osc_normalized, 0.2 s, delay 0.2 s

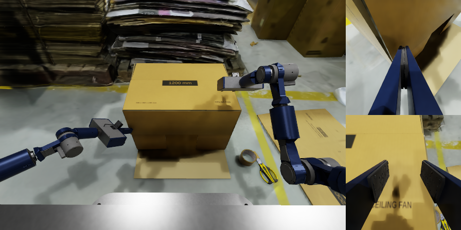R 732 -264 416, 68 1 -73, 0 -100 -1, 47. L 604 218 245, 53 -52 -67, -69 -72 0, 0. Base. Camera 117 1 924, 66 0 -75, 0 -100 0

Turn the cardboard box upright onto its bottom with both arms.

[0.000, 0.000, 0.000, 0.000, 0.000, 0.000, -0.10, 0.064, 0.147, 0.242, -0.011, -0.002, 0.102, 1.00, 0.000, 0.000, 0.004]
